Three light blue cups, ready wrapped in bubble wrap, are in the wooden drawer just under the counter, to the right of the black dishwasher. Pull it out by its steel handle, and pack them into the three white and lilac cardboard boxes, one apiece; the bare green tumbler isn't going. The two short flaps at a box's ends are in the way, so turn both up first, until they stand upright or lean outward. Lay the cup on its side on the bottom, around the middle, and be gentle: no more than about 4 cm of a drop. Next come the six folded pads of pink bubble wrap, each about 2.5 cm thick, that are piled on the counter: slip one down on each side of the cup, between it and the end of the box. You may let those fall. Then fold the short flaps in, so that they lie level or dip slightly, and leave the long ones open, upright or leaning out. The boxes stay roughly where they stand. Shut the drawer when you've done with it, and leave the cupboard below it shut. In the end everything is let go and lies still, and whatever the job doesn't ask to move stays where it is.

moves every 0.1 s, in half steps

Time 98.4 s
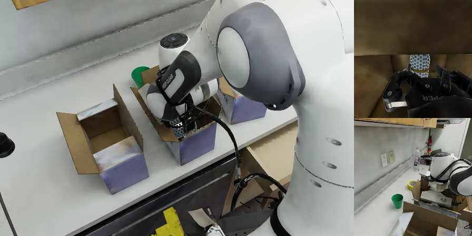C554 R495711393502600501452500588079e536563321

R502502495
hold
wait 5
R500470500
R499440498
R498388496
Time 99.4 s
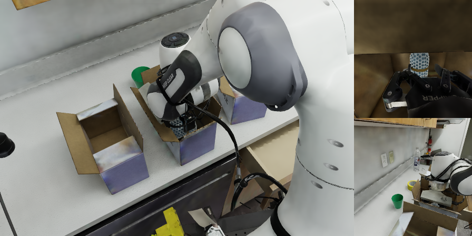C554 R494710394501600502453499588079e536563321

R500342491
R500308487
R501292484
R503290483496496497500
R506296484496494497500
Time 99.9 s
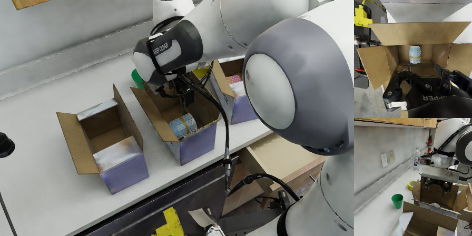C554 R494676394501600503453498588079e540553301

R549348514495480498490
R592398545495466498490
R632452572493454499493
R652486592491448500500
R655500597489444501500
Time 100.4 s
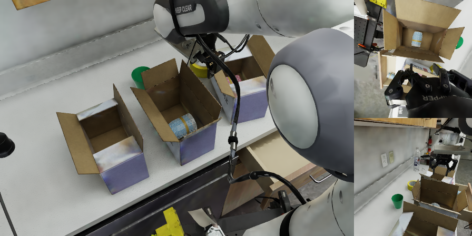C554 R514659404502600505434497575069e544550294

R648504602489442501500
R641504606489440501500
R637502607491440500500
R638502609492440502500
R639502611492438502500
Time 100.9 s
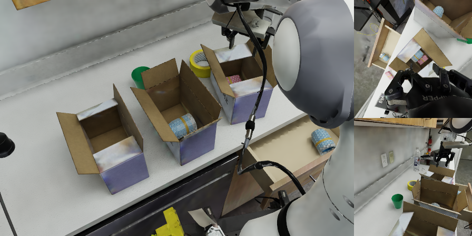C554 R542659420502600505414499550069e549553304

R642502612490438502500
R641504615490438502500
R643506618490440502500
R642508621492440502500
R634536618493444503500
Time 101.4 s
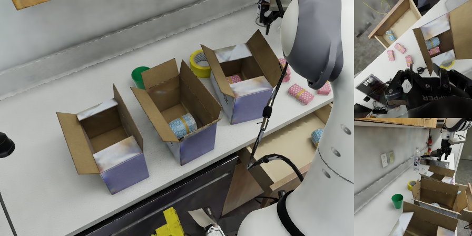C554 R574659440502600503401501512069e557563322

R628562614493446503500
R592614591493460503500
R560654571493472503500
R523680549495482503500
R503686539497488504500
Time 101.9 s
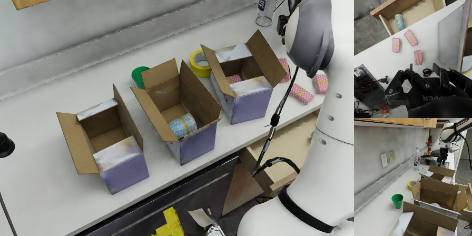C554 R591678451500600501400501493069e565578337

R494654529499492503500
R493622523
R493568523
R492528521
R494504520
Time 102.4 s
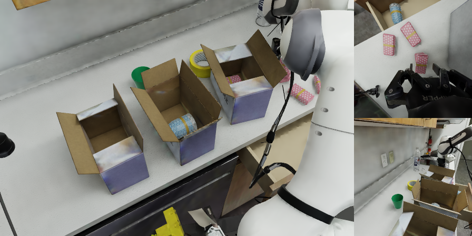C554 R591701452500600500400500491069e567588344

R493496519
R493498517
R491502513
R491506509
R494508505
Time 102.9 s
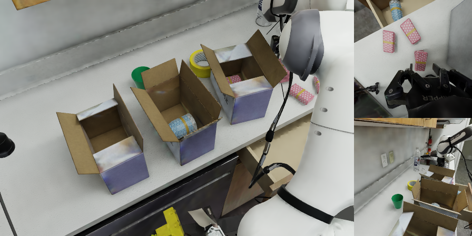C554 R590700454500600501401500489069e566589345

R498506501
hold
R503498496
R503496496
R503496496
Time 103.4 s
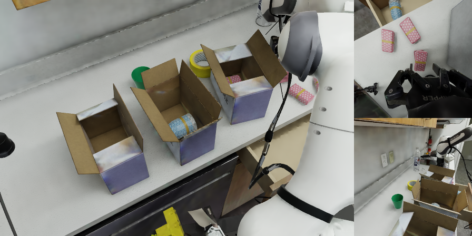C554 R590700455499600500401499489069e566590345

R503498496
hold
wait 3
R499516498500504500500
R497532499500508500500
R498550501500514500500
